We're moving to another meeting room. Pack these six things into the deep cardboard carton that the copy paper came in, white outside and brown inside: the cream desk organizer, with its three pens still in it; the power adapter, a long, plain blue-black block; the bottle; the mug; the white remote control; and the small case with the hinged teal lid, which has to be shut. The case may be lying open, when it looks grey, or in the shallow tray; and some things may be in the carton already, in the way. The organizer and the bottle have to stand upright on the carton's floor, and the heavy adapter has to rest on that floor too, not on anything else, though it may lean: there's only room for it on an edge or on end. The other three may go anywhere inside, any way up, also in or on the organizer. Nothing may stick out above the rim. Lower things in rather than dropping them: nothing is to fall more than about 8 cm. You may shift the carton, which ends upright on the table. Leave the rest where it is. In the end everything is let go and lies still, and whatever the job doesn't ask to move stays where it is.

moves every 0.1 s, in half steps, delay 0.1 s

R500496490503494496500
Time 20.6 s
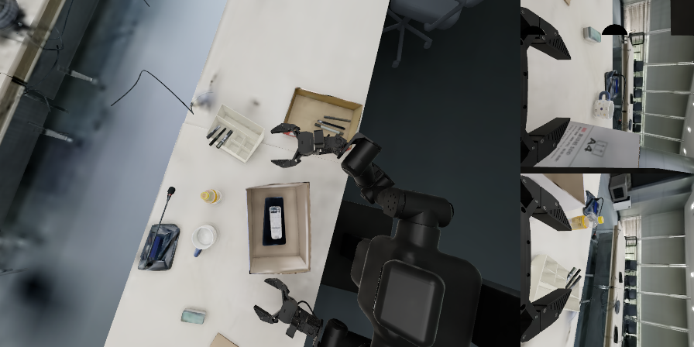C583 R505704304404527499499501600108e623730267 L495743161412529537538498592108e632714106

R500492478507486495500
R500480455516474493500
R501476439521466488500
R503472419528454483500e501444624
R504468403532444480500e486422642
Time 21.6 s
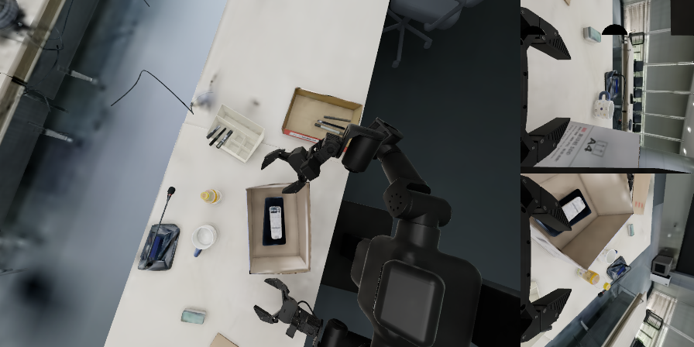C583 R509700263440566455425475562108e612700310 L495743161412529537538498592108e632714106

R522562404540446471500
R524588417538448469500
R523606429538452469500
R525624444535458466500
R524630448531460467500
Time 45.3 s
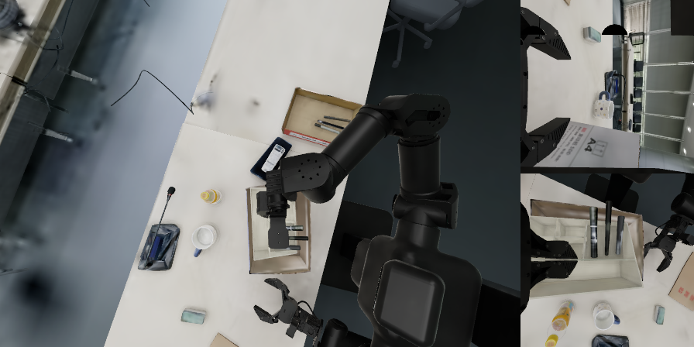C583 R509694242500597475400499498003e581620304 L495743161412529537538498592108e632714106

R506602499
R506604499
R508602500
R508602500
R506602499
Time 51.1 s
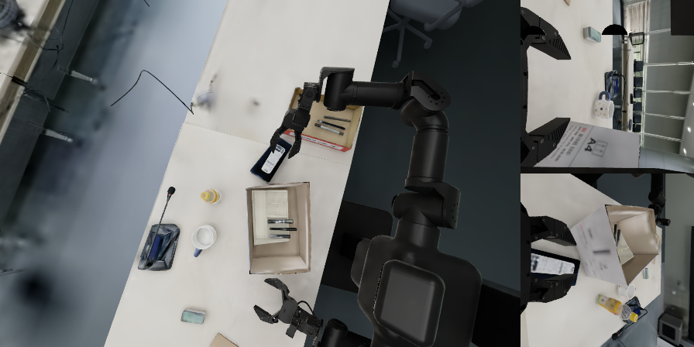C583 R523719303470565430407497538059e624661324 L495743161412529537538498592108e632714106

R530600591484528499500
R522592565490522500500
R519584542493516497500
R506560511496508497500
R499546494
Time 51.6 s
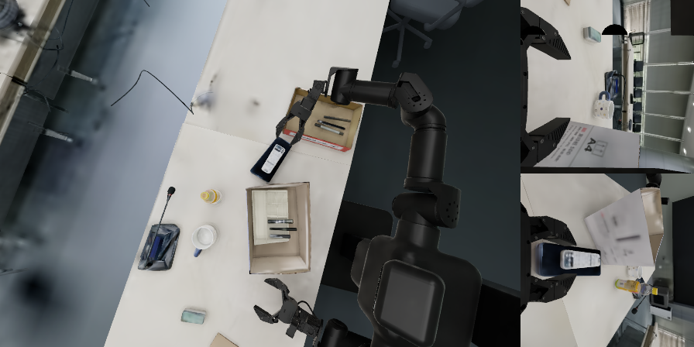C583 R527738318456558431416500554059e622663324 L495743161412529537538498592108e632714106

R498522489
R501508496
hold
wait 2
R495512493
R490522486
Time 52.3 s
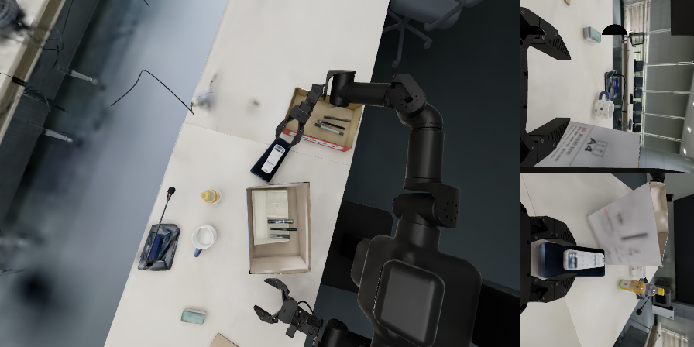C583 R526740316456558431416500554059e618662324 L495743161412529537538498592108e632714106

R486534475498500498500
R484540468
R487536469
R493528474
R492520478
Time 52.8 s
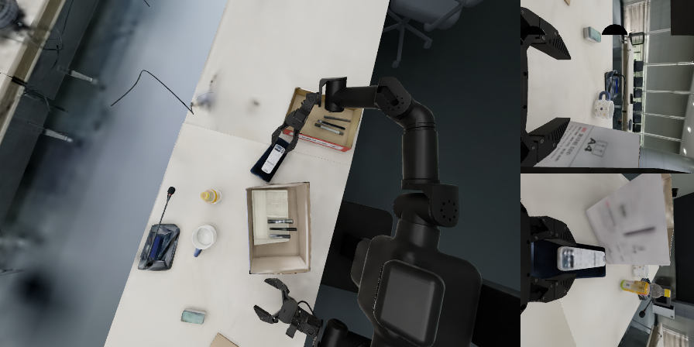C583 R522748311456558431416500554059e612663324 L495743161412529537538498592108e632714106

R492516478
R496510487
R499504494
hold
hold
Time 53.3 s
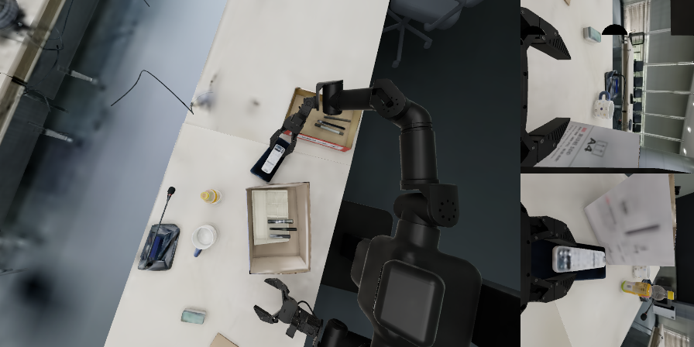C583 R521750308457558431416501554059e610663324 L495743161412529537538498592108e632714106

hold
R500502498500500500460
R500502498500500500460
R500500498500500500460
R500500498500500500460
R500500498500500500460
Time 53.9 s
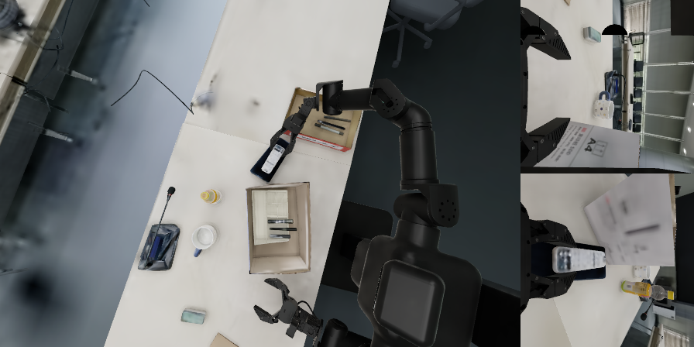C583 R520750308456558431416501554051e611663324 L495743161412529537538498592108e632714106

R500486500
R502470502
R496434501501496504490
R490406500502492509490
R474370495509482518490
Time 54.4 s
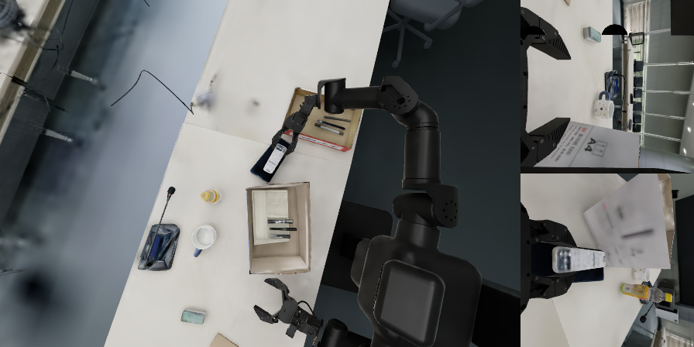C583 R522741308459559430414501551051e616661324 L495743161412529537538498592108e632714106

R469354492516474525490
R462342485520466532490
R465344481526462533490
R467348469532458534490
R467350457536454537490
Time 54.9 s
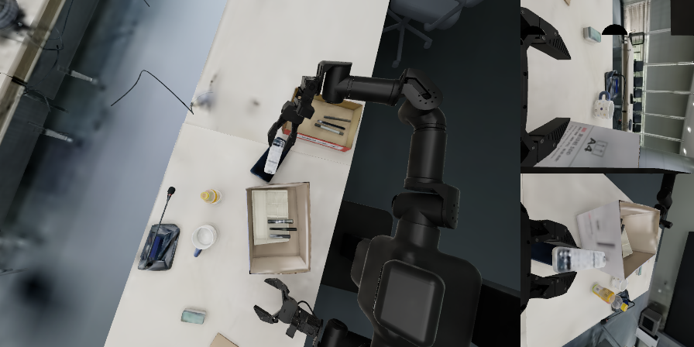C583 R516707303467565431406473520051e619656324 L495743161412529537538498592108e632714106

R469368435542448538490
R470386421548444539490
R474418401552440538490
R473442393554440537490
R476472390555440533490
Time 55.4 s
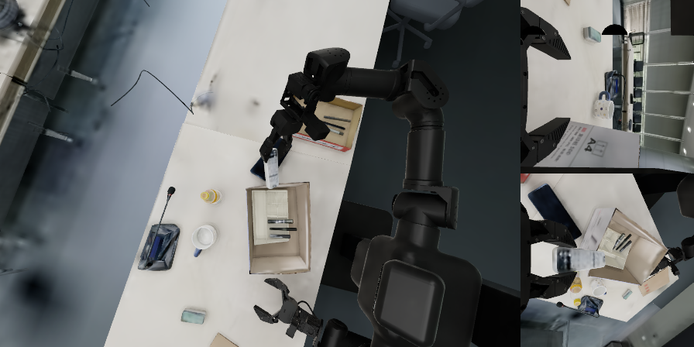C583 R509684283474582449425450457051e607643322 L495743161412529537538498592108e632714106

R478488390557440533490
R481510397557442531490
R480520399558442529490
R481538405558442527490e436464464
R483548407558442527490e432470461
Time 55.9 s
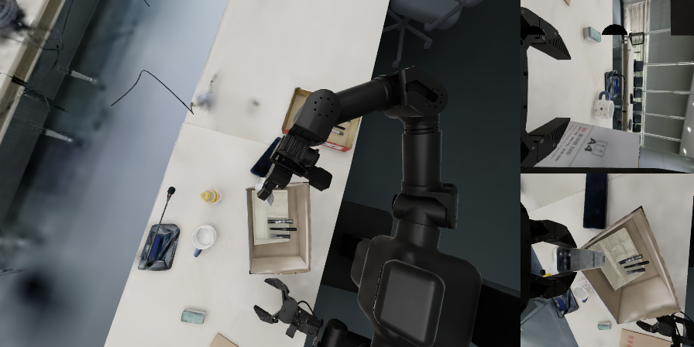C583 R503688260468593483473473408051e592630315 L495743161412529537538498592108e632714106

R486558420547452523490
R490560433537460519490
R497552463522476510490
R502540478509490504490
R497518493
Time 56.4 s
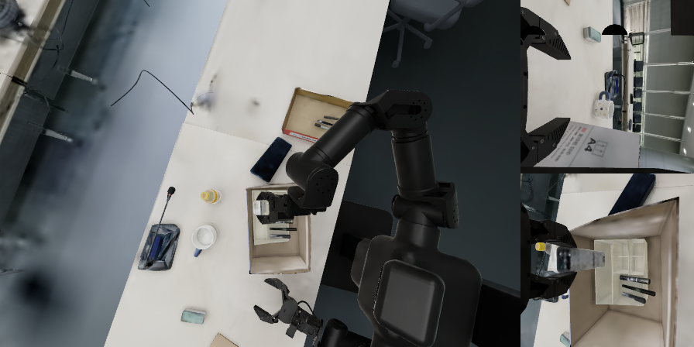C583 R500701247457590499502500400051e581627308 L495743161412529537538498592108e632714106

R501506494
hold
hold
R496512499
R494526499498500500490
R494554499
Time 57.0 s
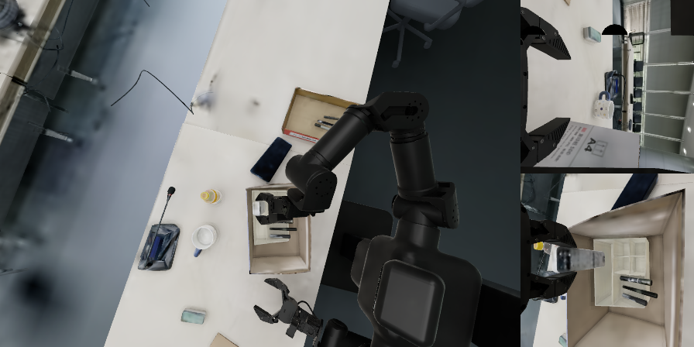C583 R499704246457590498503499400051e580629308 L495743161412529537538498592108e632714106

R494574499498502498490
R502588498
R504590499
R506572499
R506554499
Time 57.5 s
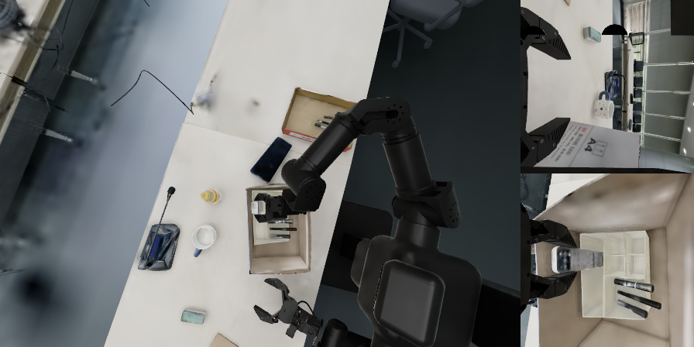C583 R498724247458591498502499400051e576636309 L495743161412529537538498592108e632714106

R502538498
R502534498
R502528498
R502526498
R500516498
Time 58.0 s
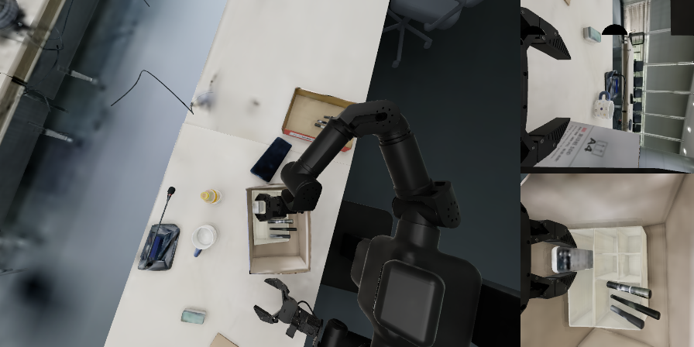C583 R499731247458591498502499400051e575639309 L495743161412529537538498592108e632714106

R500506498
hold
hold
hold
R500498500500500502514
R500500500500500502510
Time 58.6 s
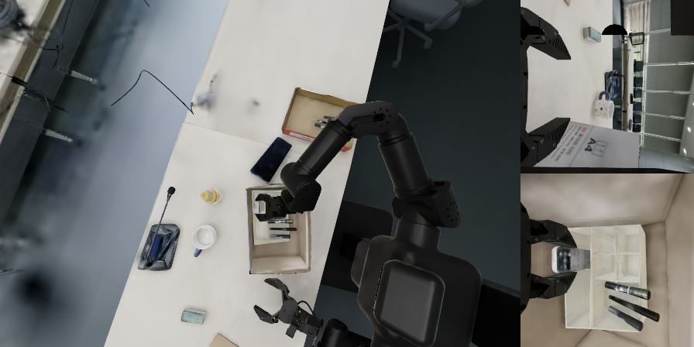C583 R499732246458591498502499400051e574640309 L495743161412529537538498592108e632714106

R500500500500500500509
hold
hold
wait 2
R506488499
R512476500
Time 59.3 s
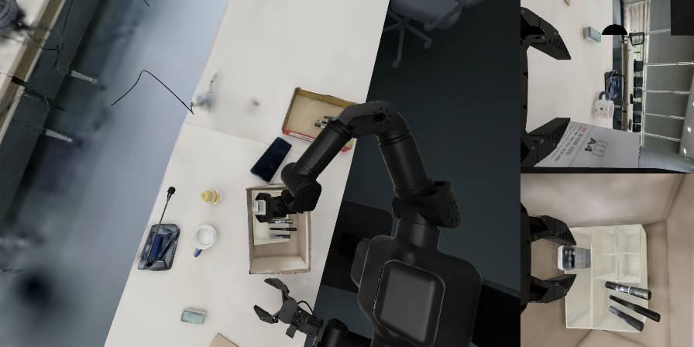C583 R499732246458591498502498400060e576639309 L495743161412529537538498592108e632714106

R522448502
R528430503
R530402514493516497500
R532386526483534491500
R526386548476550487500
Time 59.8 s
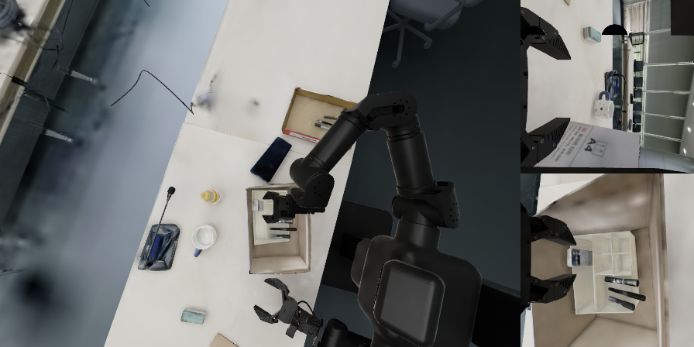C583 R508714249463593497490493401060e585636313 L495743161412529537538498592108e632714106

R523396561471560482500
R518430577469564482500
R515456582469562482500
R519496593463566479500
R518520601461570479500
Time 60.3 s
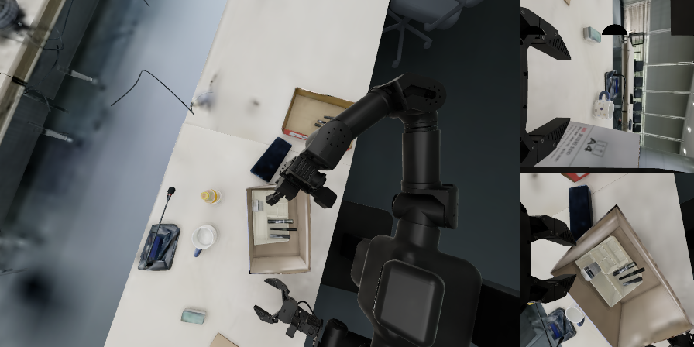C583 R514699266476596486437474427060e602640320 L495743161412529537538498592108e632714106

R523550606460572476500
R523564604460572476500
R526582602460572476500
R524588600459572478500
R525598596461572479500
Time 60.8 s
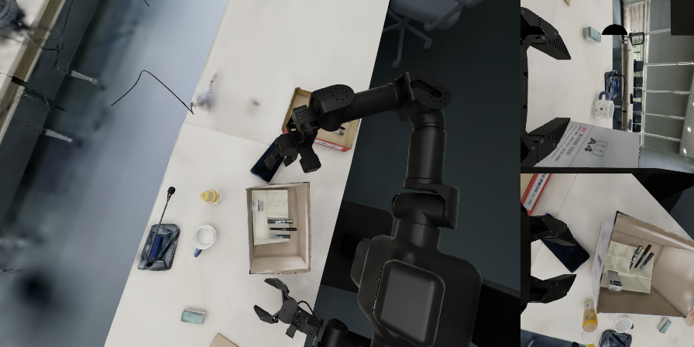C583 R519714292479591465404474490060e619655324 L495743161412529537538498592108e632714106

R523600594463570479500
R525604584465566479500
R524606580469562480500
R520596559477550483500
R513586541482540487500
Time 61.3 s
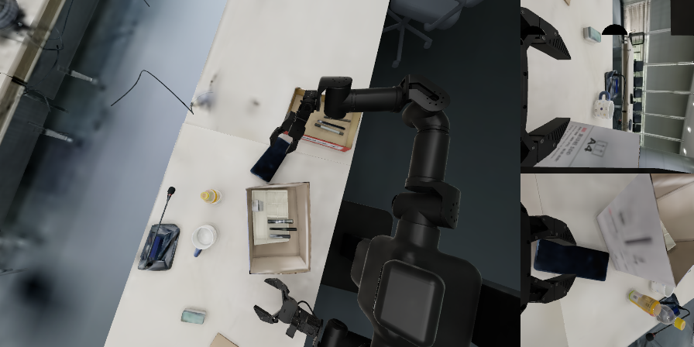C583 R523738312469583454413495548060e626662324 L495743161412529537538498592108e632714106

R505562515489522492500
R502546500497508495500
R499520494
R502510498
hold
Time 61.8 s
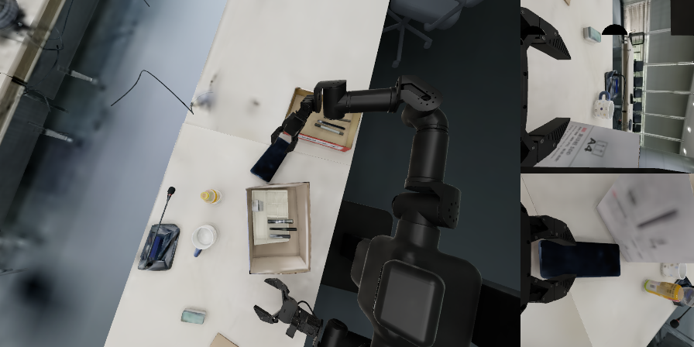C583 R523747313467582453418500557060e625662324 L495743161412529537538498592108e632714106

hold
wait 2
R500500500500500500540
R500500500500500500540
R500500500500500500539
R500500500500500500521
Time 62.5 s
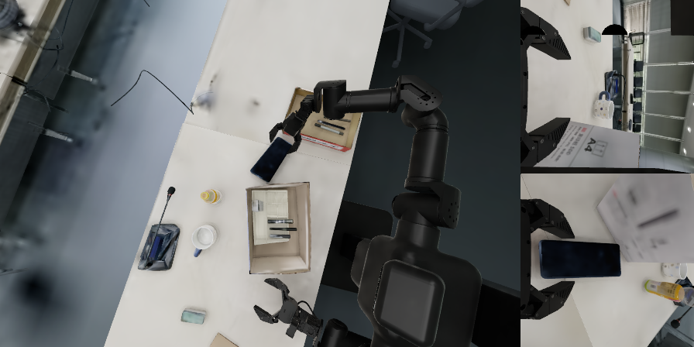C583 R523748313467582453418500557097e625662324 L495743161412529537538498592108e632714106

R500500500500500500510
hold
hold
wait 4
R495510493
R492522488
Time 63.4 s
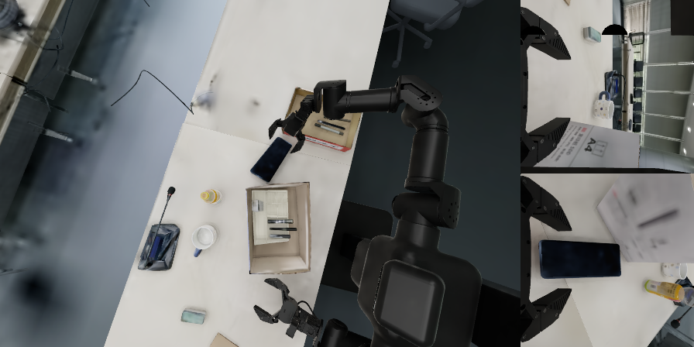C583 R522748313467582453418500557107e623662324 L495743161412529537538498592108e632714106

R490540478
R485550473
R487552471501500496500
R489550473
R492540478
